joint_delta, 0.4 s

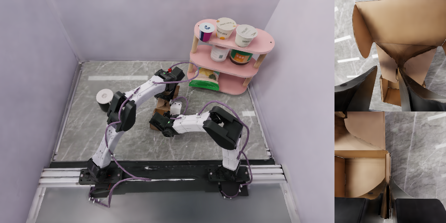R joints 58 110 60 -21 48 63, 283 -41 36, 76 -19 -63, -24 -97 0, 6. L joints -43 134 121 -61 -22 -21, 400 11 96, 44 9 -89, -25 -94 -22, 44. Camera -187 17 949, 51 -3 -86, -2 -100 3

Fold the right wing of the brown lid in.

R500500500500500500494 L502505503494501498501
